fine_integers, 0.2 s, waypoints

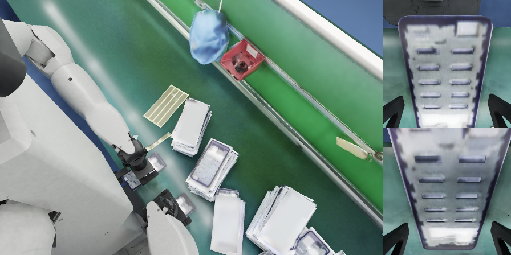R 220 -107 20, 20 1 -98, -4 100 0, 89. L 202 88 21, 0 1 -100, -4 100 1, 89. Camera 202 -232 940, 25 35 -90, 82 -58 0
21996,-10734,2050,-653,29405,58,8918,20150,8781,2083,666,-31398,-97,8901

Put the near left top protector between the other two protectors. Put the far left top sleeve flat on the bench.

22043,-10787,2958,-652,29486,44,8988,20346,8900,3179,719,-31406,-142,9000
